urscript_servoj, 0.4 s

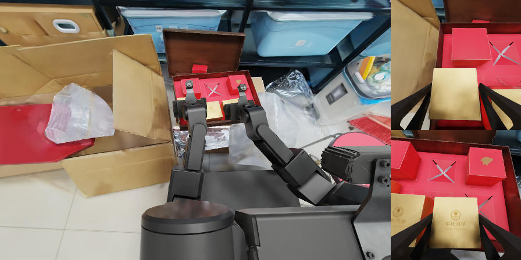R joints -16 2 41 -95 -7 -31 65, 442 8 436, 63 19 -75, 21 -97 -7, 80. L joints 7 -2 -10 103 -7 16 -71, 446 208 454, 64 16 -75, 16 -98 -8, 88. Camera 69 194 1091, 38 -2 -93, -2 -100 2
servoj([-0.2749, 0.0300, 0.7218, -1.6556, -0.1286, -0.5484, 1.1315]) # right
rq_move(52) # right
servoj([0.1274, -0.0429, -0.1695, 1.8062, -0.1239, 0.2873, -1.2471]) # left
rq_move(31) # left

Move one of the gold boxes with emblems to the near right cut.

rq_move(58) # right
servoj([0.1268, -0.0429, -0.1682, 1.8062, -0.1228, 0.2874, -1.2456]) # left
rq_move(54) # left
